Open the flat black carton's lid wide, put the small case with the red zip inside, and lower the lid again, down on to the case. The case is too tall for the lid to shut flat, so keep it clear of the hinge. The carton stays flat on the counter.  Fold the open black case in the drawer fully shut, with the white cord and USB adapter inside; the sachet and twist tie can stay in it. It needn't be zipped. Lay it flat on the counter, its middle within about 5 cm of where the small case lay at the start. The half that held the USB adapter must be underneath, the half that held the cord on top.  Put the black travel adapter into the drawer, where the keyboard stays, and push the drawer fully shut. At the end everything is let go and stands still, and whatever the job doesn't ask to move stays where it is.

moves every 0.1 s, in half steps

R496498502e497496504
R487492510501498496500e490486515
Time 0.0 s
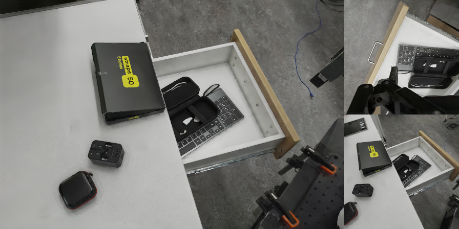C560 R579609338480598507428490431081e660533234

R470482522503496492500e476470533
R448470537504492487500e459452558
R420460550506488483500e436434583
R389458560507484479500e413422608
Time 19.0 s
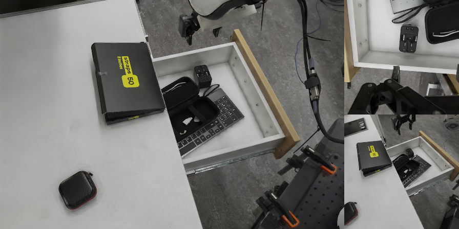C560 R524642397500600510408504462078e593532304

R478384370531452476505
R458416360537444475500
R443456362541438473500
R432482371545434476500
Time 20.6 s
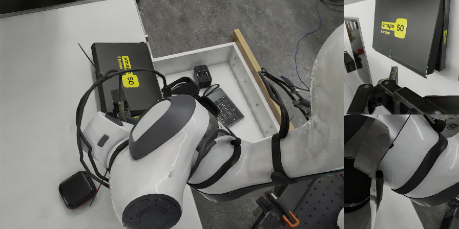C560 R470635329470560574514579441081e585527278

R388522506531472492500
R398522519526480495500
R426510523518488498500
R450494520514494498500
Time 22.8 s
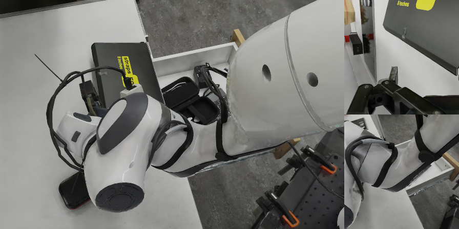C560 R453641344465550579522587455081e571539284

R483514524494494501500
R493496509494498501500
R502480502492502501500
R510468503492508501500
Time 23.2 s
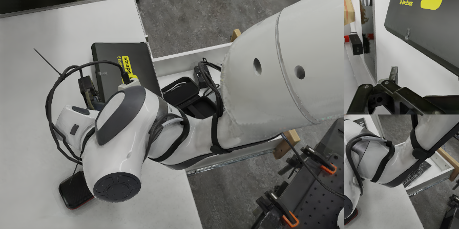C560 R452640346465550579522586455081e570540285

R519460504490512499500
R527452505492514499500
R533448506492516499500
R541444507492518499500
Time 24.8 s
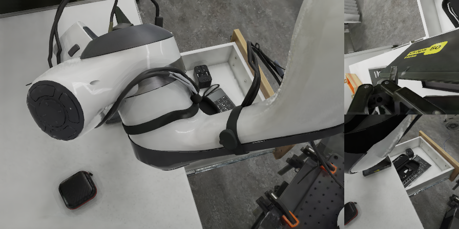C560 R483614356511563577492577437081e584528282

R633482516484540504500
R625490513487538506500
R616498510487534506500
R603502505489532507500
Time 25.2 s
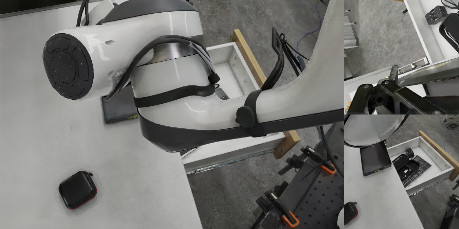C560 R497613360524568570481574435081e590525282

R595506502491530509500
R570504497495522509500
R550502494497514508500
R533500490497510506500
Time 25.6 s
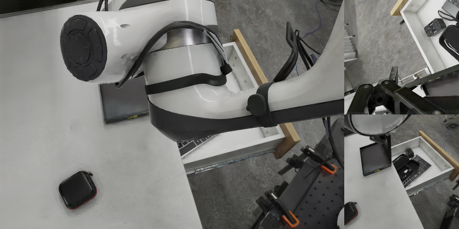C560 R505613361529569566476572435081e592524282

R527498489497508506500
R525498491497508506500
R523498491499506506500
R521496493499506506500
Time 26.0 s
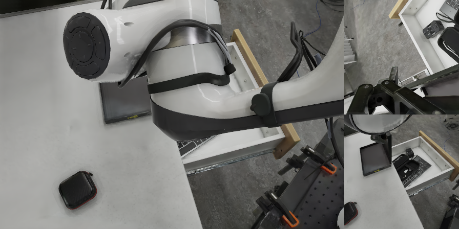C560 R506613360529570565473571435081e593524282

R516496496
R508498497
hold
R494504501
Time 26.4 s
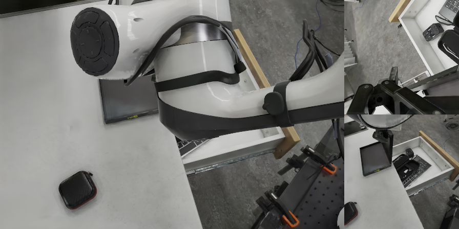C560 R509612359530571564471571436081e596523281

R492506503
R492506503
R490504503
R490504503
R492504503
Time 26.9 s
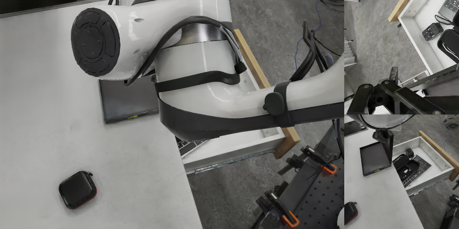C560 R508613359529571564471571435081e596523281

R494504503
R494504503
R496504502
R496502502
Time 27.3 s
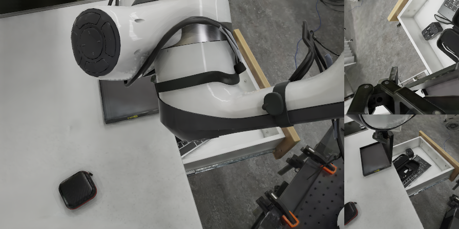C560 R508613359529571564471570435081e595523281

R496500502
R496498502
R496498502
R496496502
R475500477490508503500
R456504451481516508500
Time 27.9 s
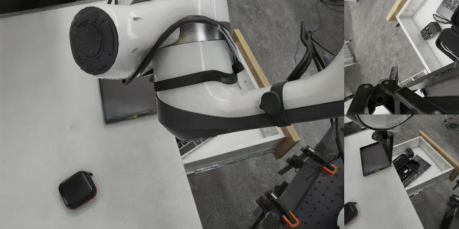C560 R507614359528573562469568434081e594523281

R425510413466528514500
R403512383454536518500
R388512363448542519500
R379514356444544519500
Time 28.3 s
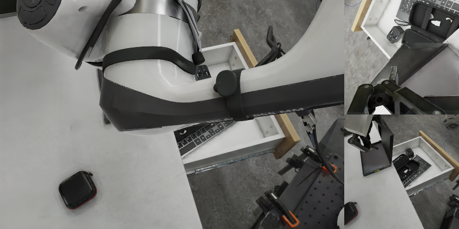C560 R493616343526588539449547428081e587527283

R377520356446544517500
R378526358447542515500
R380536358453538512500
R382542357457534509500
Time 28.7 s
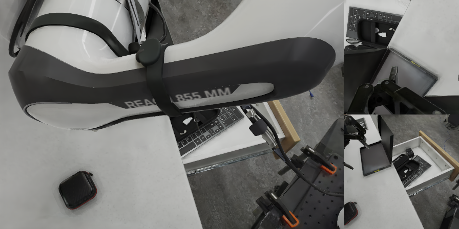C560 R475620322520598510431521431081e577535286

R386550357465528506500
R388554357468524506500
R394556362472520503500
R397556368474518503500
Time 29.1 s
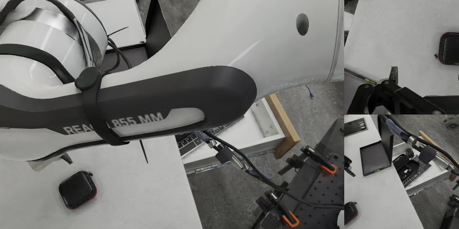C560 R459629303515599492422507438081e566544287

R412546392480514502500
R427536414484512504500
R451520446490508501500
R472506467492506501500
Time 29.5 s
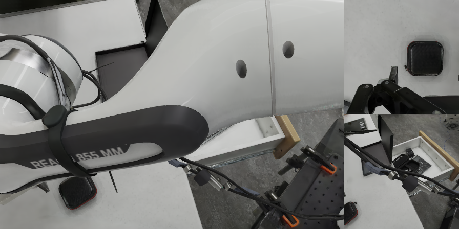C560 R449635292512598485419501442081e559553286

R485496480494504501500
R496492484
R500490484
R502492484
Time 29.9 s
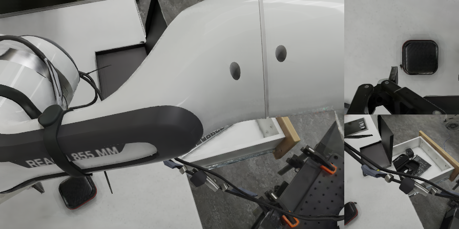C560 R447635291511598484418500443081e558554286

R504496485
R505498489
R507498495
R508500497
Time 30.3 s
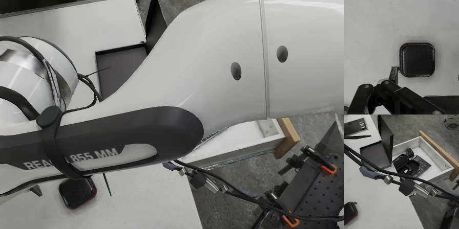C560 R447635289511598483418499443081e558554286

R506500499
R504500501
hold
hold
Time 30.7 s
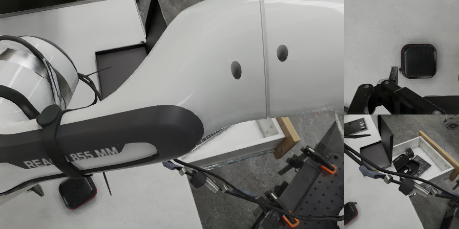C560 R448635289512598483418500443081e558554286

hold
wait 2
R500528500
R500556500
R500578500
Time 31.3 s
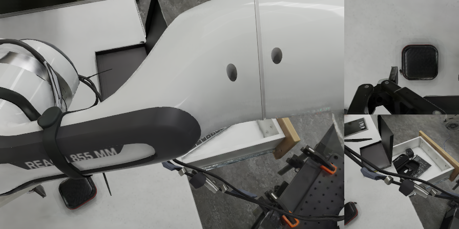C560 R448637289513598482418500443081e558555286

R496590500
R496586502
R496576502
R499560504
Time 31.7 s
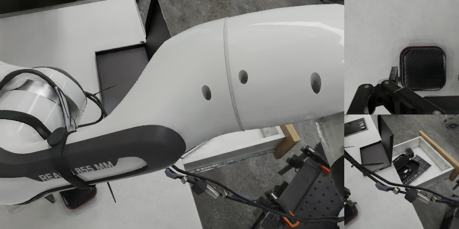C560 R448650289514597481417501444081e556559287

R499550506505498505500
R499546506505498505500
R499544508505498505500
R499534508505498505500
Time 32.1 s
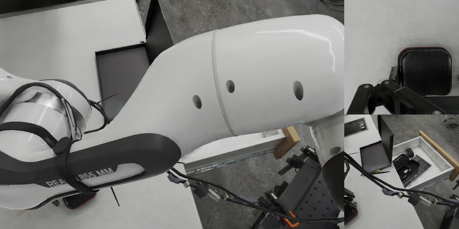C560 R448656288514597481417501444081e555561287

R499522510505498505500
R499512510505496505500
R499506510505496505500
R499506510505496505500
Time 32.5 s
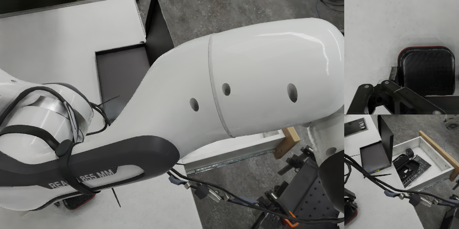C560 R447658288513597481417500444081e554561287

R503506510504496503500
R507504509504496501480
R509500507504496500480
R507494505504498500483
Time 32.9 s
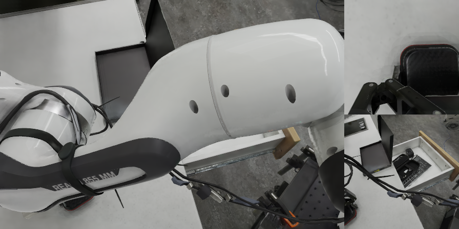C560 R447659289512598482418500443074e555561287

R506494503502498500488
R504494501502500500488
R502496500502500500488
R500468500
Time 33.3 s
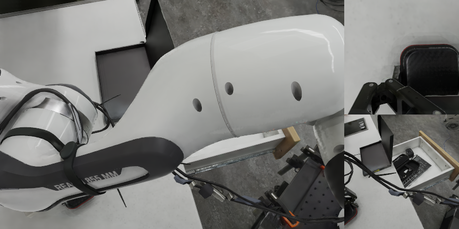C560 R448658290512598483418500443074e555559287

R498440500
R501426510
R508422519
R512444517
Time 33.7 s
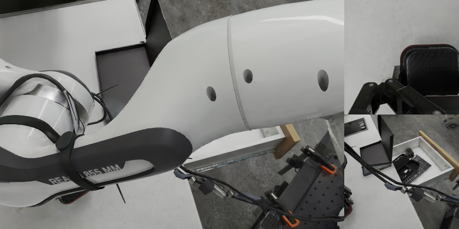C560 R448649291510598485418499443074e557556287

R509468511
R506490503495500495490
R506502499495500495490
R506502497495500495490
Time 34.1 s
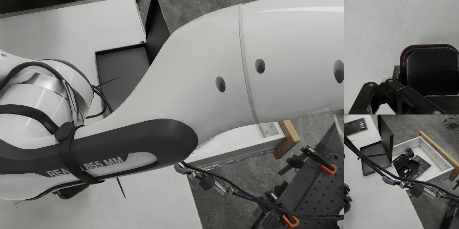C560 R448646293510598485418500443074e558554287

R504502498495500495490
hold
R496502497
R492502497
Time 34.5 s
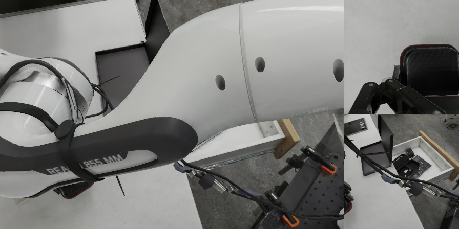C560 R450646293512598484418501443074e558555287

R489502495
R491502495
R493502495
R495500495
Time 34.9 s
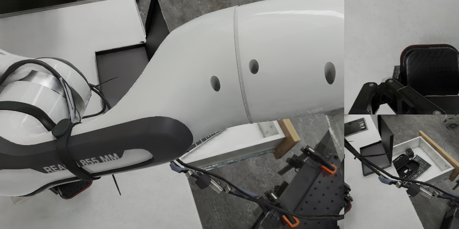C560 R449646293512598483418501443074e557556287

R500498496
hold
hold
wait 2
R512498531500482500490
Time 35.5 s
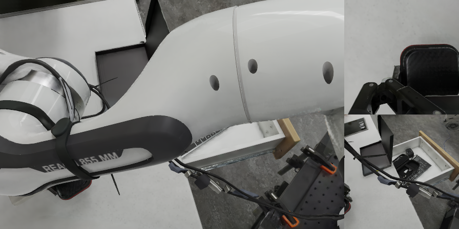C560 R449646292512598483418500442074e557556288

R520498560500466500490
R529496603500444500490
R535496633502430500490
R535498649504422501490
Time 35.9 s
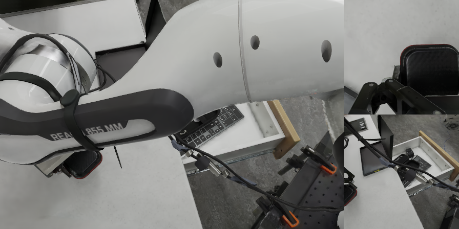C560 R454645306516597485437499423074e558557292

R533502649504418501490
R532502647504416501490
R530502643504414500490
R530502643504414500490
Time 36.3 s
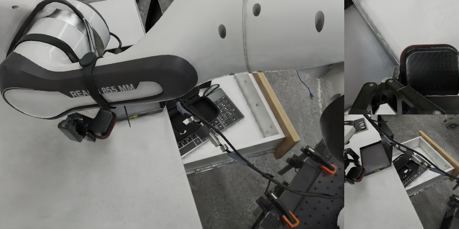C560 R460645328520598493474498403074e559559299

R530500645504412500490
R527504638504418501490
R526508632504422501490
R514530593504442501490
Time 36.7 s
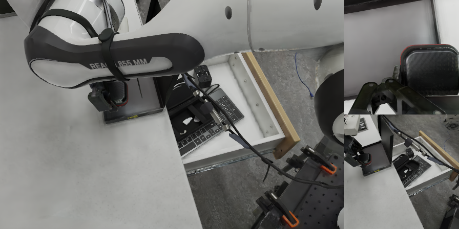C560 R466645348522598500513497401074e561561304

R500554563506460503490
R488566530506478503490
R483570512506486503490
R485560506506492503490
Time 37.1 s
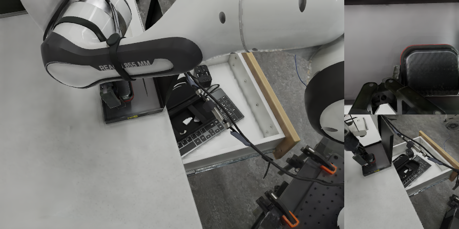C560 R467653353522598501524496403074e561564307

R487546508509494505490
R489528509509494505490
R489514509509494505490
R491506509508496503514
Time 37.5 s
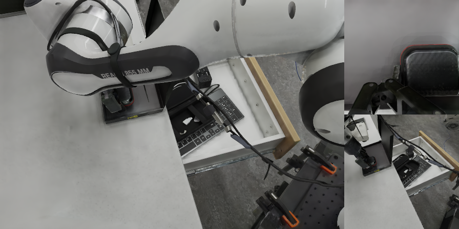C560 R467657353522598501525495403074e560565307

R491504509508496503507
R491504509508496503507
R491504509508496503500
R493504507508496503500
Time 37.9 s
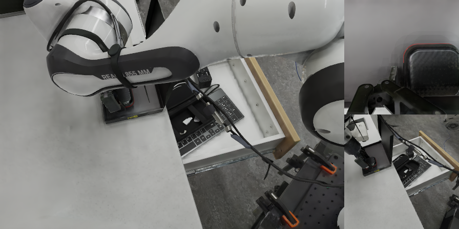C560 R466657354521598503526498403081e560565307

R496504502506498501500
hold
hold
R504496500
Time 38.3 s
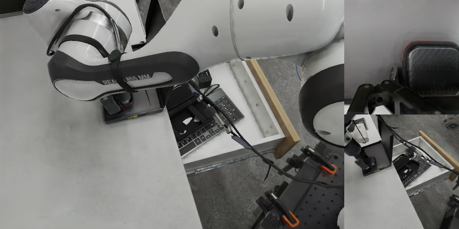C560 R465658354520598505527499404081e560565307

R504496501
R504494501
R504496501
R504496501
R504498501
